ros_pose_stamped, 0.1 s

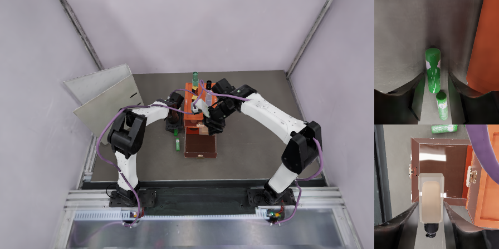R 254 -43 181, -8 59 -80, 99 -1 -11, 32. L 346 117 17, 25 -9 -96, -2 -100 8, 31. Camera -155 30 924, 51 3 -86, -1 -100 -4
right_pose: {position: {x: 0.2542, y: -0.0425, z: 0.1809}, orientation: {x: -0.686, y: -0.655, z: -0.184, w: 0.257}}
right_gripper: {position: 0.0319}
left_pose: {position: {x: 0.3462, y: 0.1174, z: 0.0169}, orientation: {x: 0.991, y: -0.007, z: 0.127, w: 0.044}}
left_gripper: {position: 0.0315}

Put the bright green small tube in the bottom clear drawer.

right_pose: {position: {x: 0.2359, y: -0.0185, z: 0.1354}, orientation: {x: -0.669, y: -0.669, z: -0.151, w: 0.286}}
right_gripper: {position: 0.0000}
left_pose: {position: {x: 0.3452, y: 0.1201, z: 0.0157}, orientation: {x: 0.991, y: -0.002, z: 0.124, w: 0.041}}
left_gripper: {position: 0.0307}
